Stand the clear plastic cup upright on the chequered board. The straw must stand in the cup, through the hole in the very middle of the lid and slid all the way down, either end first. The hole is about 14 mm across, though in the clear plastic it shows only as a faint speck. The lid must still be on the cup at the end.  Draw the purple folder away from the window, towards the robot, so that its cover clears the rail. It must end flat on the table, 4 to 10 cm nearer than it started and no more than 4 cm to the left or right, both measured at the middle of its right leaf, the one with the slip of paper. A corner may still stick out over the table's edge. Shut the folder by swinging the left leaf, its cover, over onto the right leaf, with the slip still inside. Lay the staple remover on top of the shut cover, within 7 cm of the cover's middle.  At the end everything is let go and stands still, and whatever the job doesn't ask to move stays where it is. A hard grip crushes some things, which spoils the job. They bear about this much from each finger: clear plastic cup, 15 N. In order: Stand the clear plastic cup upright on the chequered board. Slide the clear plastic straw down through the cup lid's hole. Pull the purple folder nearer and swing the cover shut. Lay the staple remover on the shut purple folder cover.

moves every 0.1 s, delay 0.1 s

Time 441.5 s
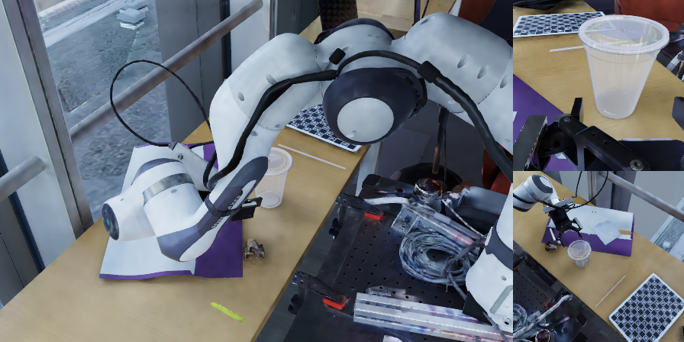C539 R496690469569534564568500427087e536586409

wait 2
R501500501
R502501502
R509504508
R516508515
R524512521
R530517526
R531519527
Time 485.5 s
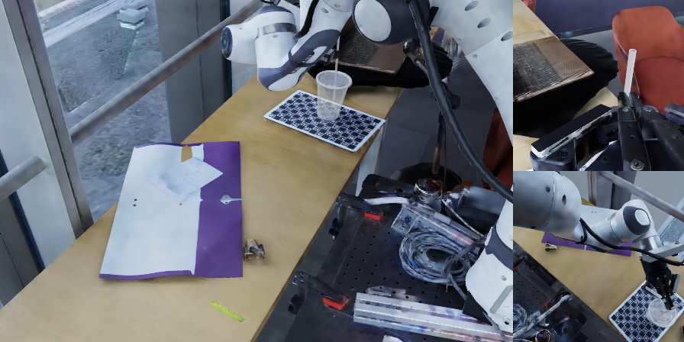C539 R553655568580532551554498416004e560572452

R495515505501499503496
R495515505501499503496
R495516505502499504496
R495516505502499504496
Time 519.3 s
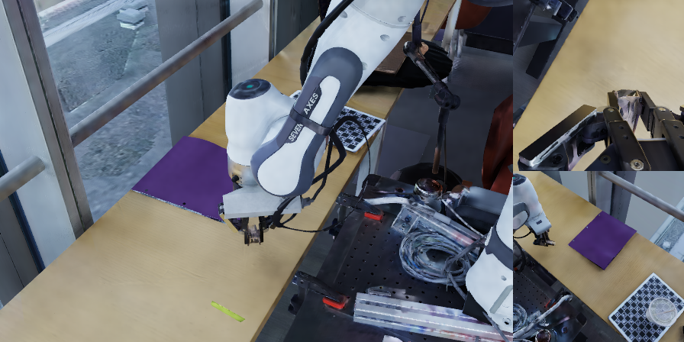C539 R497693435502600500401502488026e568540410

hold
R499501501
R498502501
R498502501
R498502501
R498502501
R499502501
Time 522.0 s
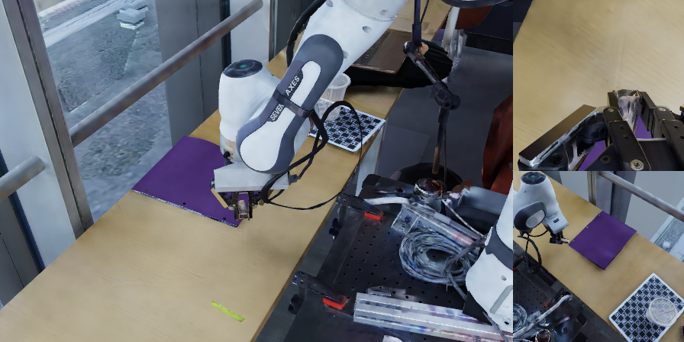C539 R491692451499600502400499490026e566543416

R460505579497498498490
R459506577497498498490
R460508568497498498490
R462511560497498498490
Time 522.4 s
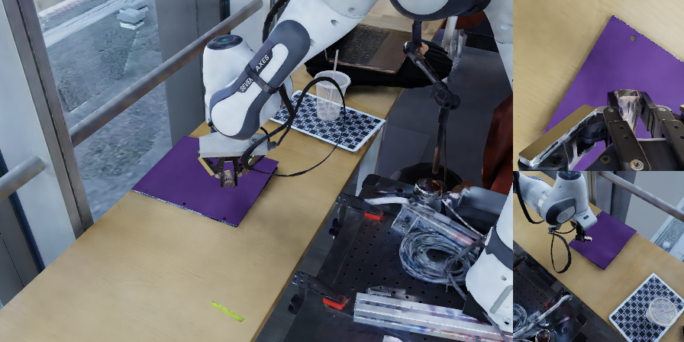C539 R482691480499600503400500490026e559552427

R468514545496498498490
R472517534496498499490
R479519519496498499490
R483521508496498500490
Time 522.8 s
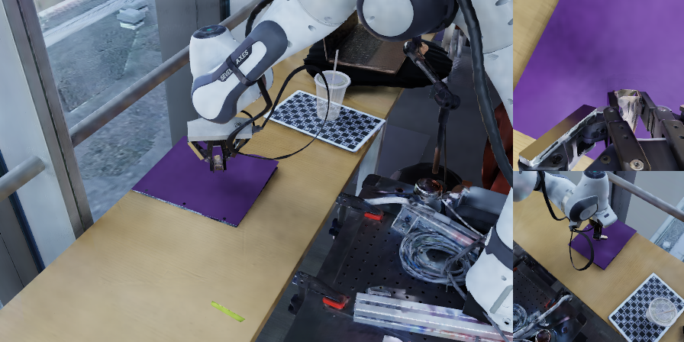C539 R475694495501600503400501490026e554562434

R487519500496498500490
R490517495495498500490
R491512494495499500490
R492509494495499501490
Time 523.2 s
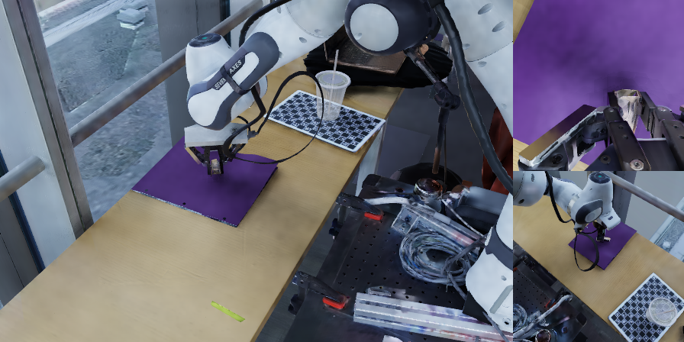C539 R473700498502600503401502490026e551568436

R492505494496499501490
R493502494496499501490
R493501493496499501490
R493501493496499501490
R493502493496499501490
R493502493496499501490
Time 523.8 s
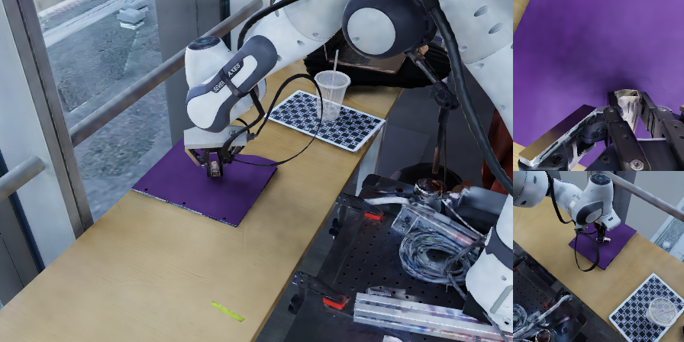C539 R473701498501600503401502490026e551569436

R495502494496498500490
R497501495497499500490
R499501497
R500501498
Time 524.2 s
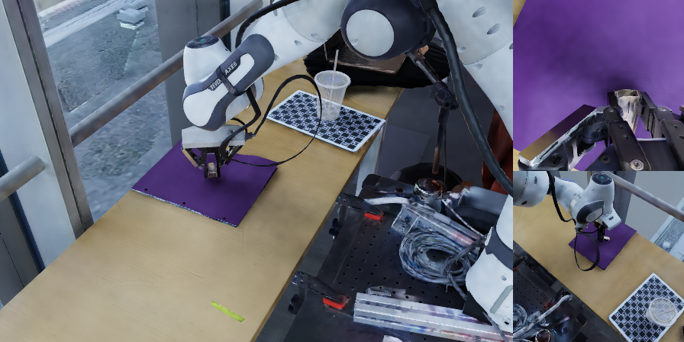C539 R471701497501600500401501489026e550570437

R501501499
R501501499
R501501499
R501501499
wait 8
R501501499500500500540
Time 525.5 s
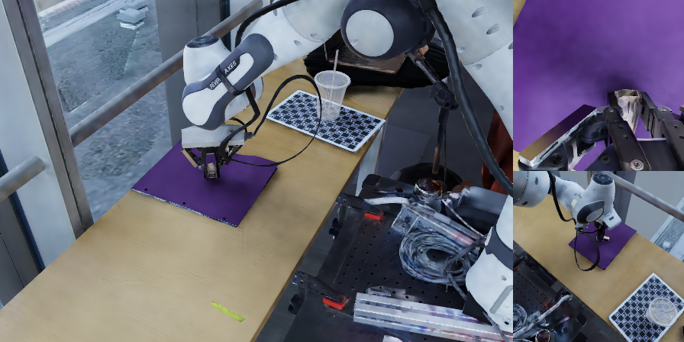C539 R471701497501600500401501489026e550570437

R501501499500500500540
R501501499500500500539
R501499501500500500530
R500496503501500500521
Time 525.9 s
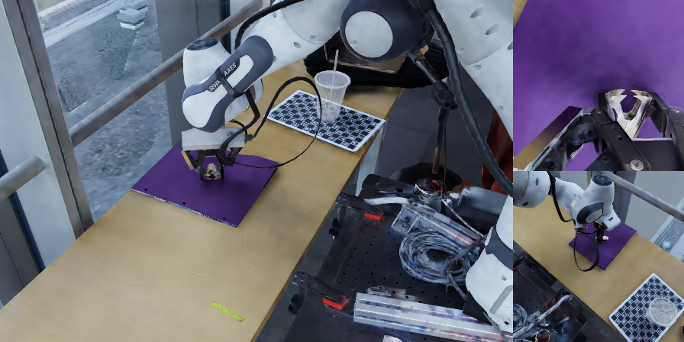C539 R471703496501600499401501489049e550571437

R499494503501500501511
R499494503
R499494503
R499494503
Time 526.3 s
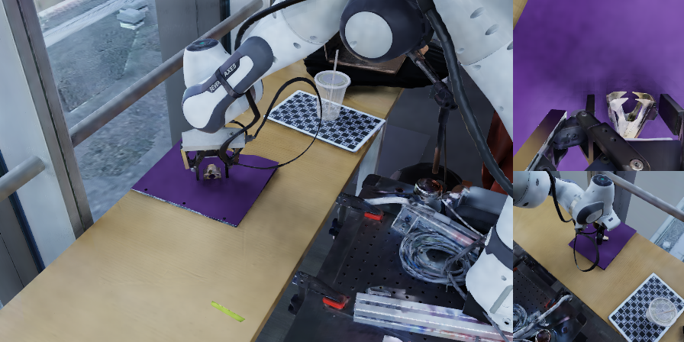C539 R472703496501600499401501489065e550571437

R499495502
R500497501
hold
hold
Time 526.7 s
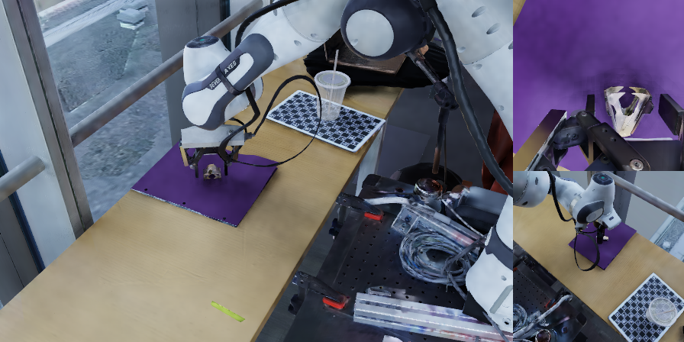C539 R471701496500600499401500489065e551570437

hold
R502497500
R503492499
R505479498
R508466496
R511451494
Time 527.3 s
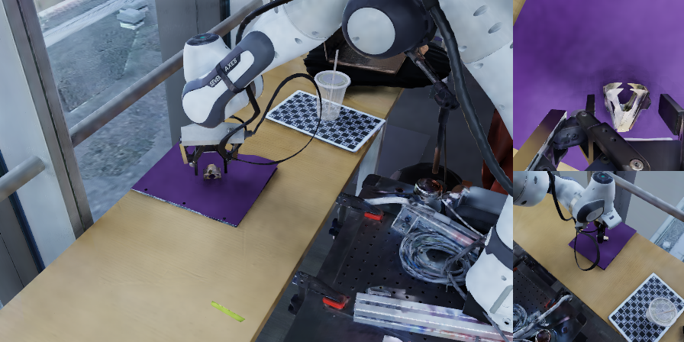C539 R471699497500600500401500489065e551568437

R515441491
R518440489499499497500
R519443488499499496500
R518457489499499496500
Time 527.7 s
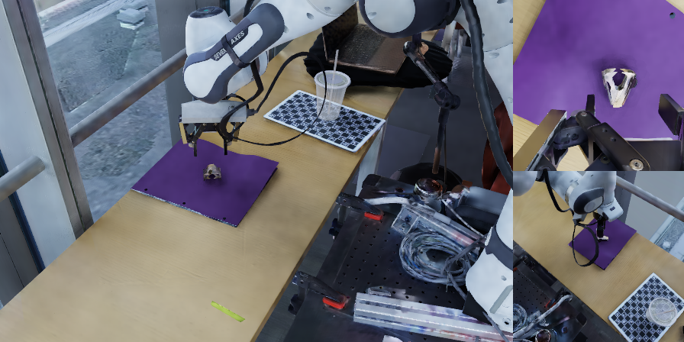C539 R471686497497600500401497490065e556561435

R516470491500499496500
R514485493501499496500
R511495495501499496500
R510500496501499496500
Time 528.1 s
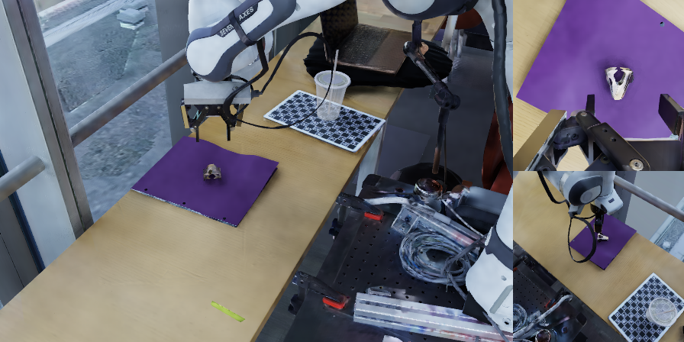C539 R473674495497600499401497490065e561553432

R508500498501499496500
R507499499501499496500
R506498499501499496500
R505498499501500497500
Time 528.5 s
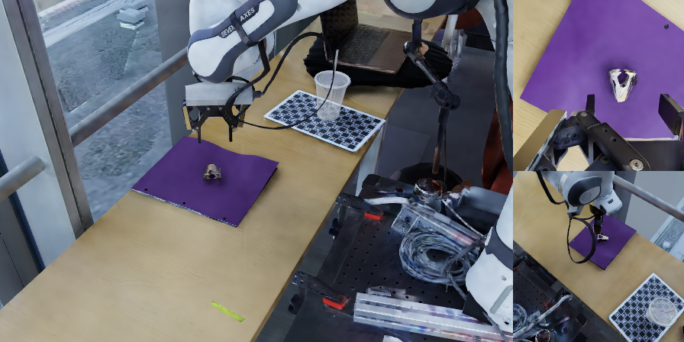C539 R475675494499600499401498489065e561553431

R503498499
hold
hold
hold
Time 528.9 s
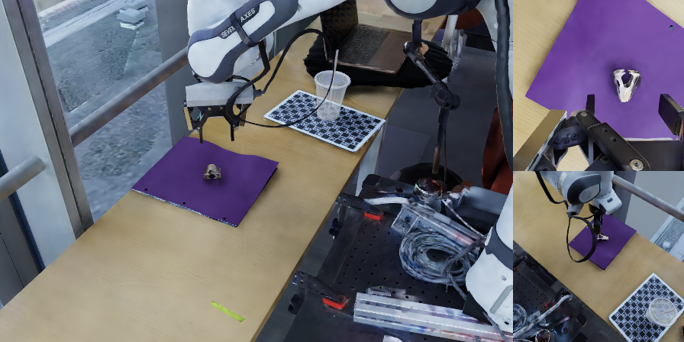C539 R476674494501600500401501488065e561553431

hold
hold
hold
hold
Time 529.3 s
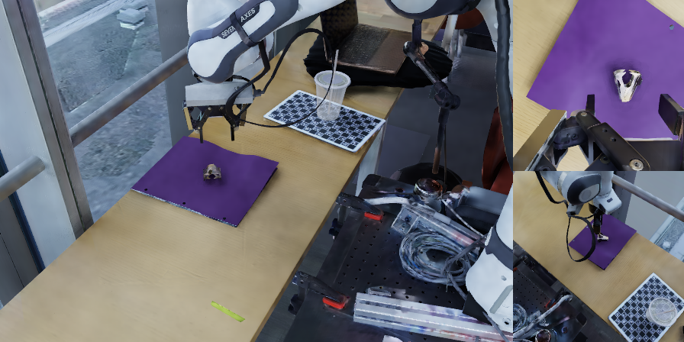C539 R476674494501600500401501489065e561553431

hold
hold
hold
hold
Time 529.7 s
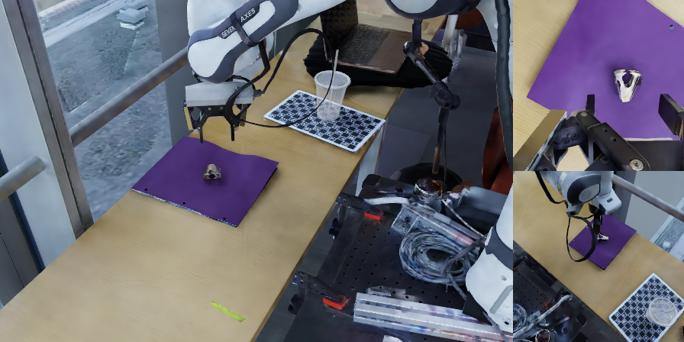C539 R476674494501600500401501489065e561553431

hold
hold
hold
hold
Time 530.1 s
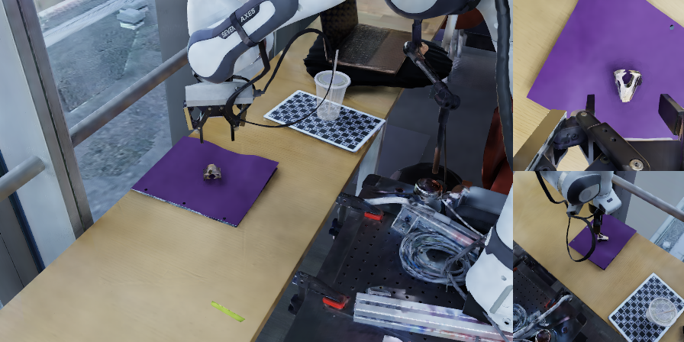C539 R476674494501600500401501489065e561553431

done
